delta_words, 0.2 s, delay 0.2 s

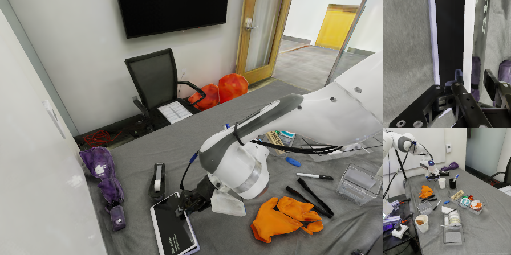R -48 601 311, -66 72 -21, -69 -69 -22, 34. Camera 660, -2 61 79, 100 3 0

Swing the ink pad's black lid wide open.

R up 17 near 3 ccw 1 close 34
